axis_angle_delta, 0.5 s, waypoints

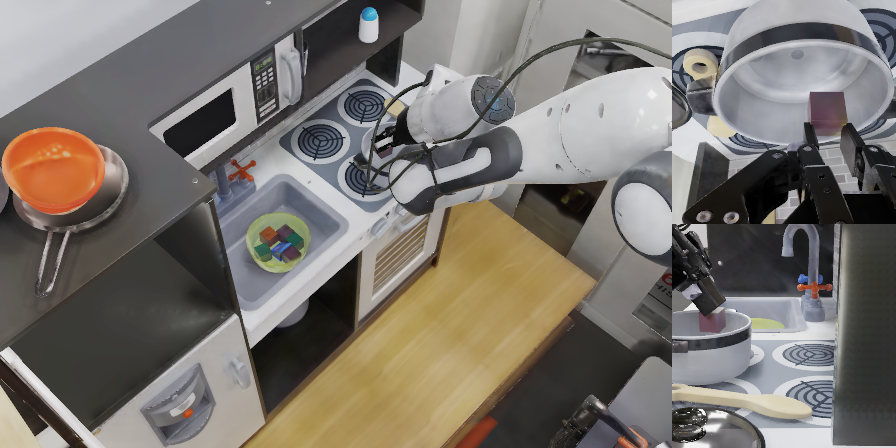R 755 -211 83, 60 -9 -80, 20 98 4, 24. Camera 226 446 1031, 40 -40 -82, -71 -71 0

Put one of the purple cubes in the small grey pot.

position: 1.2 -0.5 -3.9; rotation: -0.33 -0.90 0.28 2.3; gripper: 0.4
